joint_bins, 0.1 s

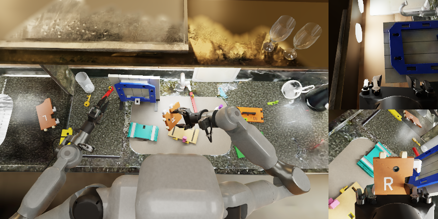R joints -38 27 4 125 4 -8 -66, 376 -63 156, 18 67 -72, 76 37 54, 68. L joints 125 -28 -68 -134 35 0 -9, 425 250 265, 89 -45 -5, -3 6 -100, 58. Camera 50 -5 1217, 33 -1 -94, 1 -100 1

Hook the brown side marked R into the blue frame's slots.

128 129 129 128 128 129 127 157 128 128 128 128 128 128 128 167
